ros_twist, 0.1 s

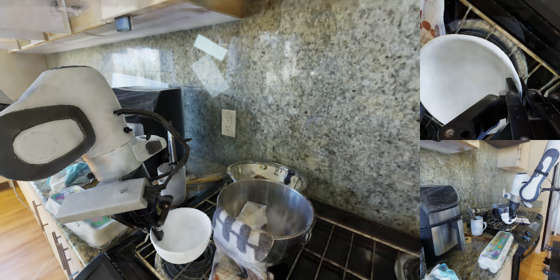R 492 -164 94, 23 -17 -96, -56 78 -27, 7. Camera 304 -472 427, 72 61 -33, 65 -76 0

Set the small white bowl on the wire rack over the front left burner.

twist: {linear: {x: 0.000, y: 0.001, z: -0.031}, angular: {x: 0.00, y: 0.00, z: 0.00}}
gripper: {position: 0.000}
